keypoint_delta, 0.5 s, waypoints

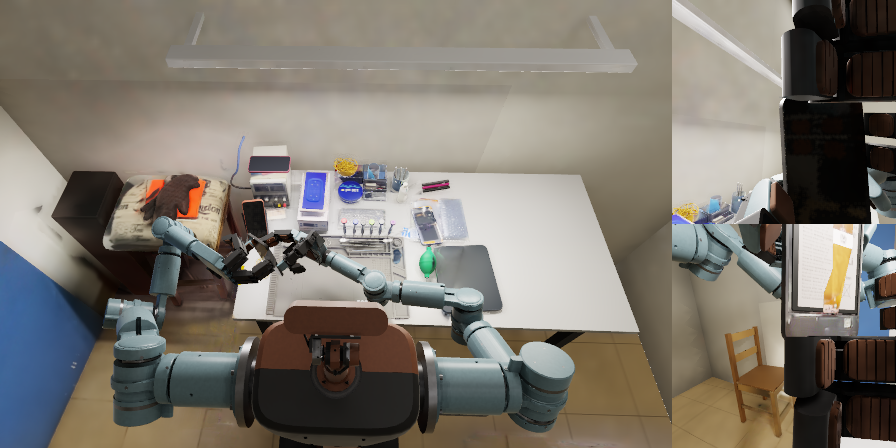R -176 1005 529, -65 1 -76, 62 -56 -54, 98, tips -75 -56 119, -101 -165 116, -79 -182 111, -14 -81 61, 5 -92 53. L -215 945 534, 63 -1 77, 68 -47 -56, 72, tips -71 69 111, -90 156 115, -65 166 113, -12 82 61, 8 92 53. Camera 1271, -1 84 54, 100 1 0

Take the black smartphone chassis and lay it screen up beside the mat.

R503499503497505503501499497i499499500m499499500r500500500l500500500 L497500497492507507511492492i500501500m500500500r500500500l500500500
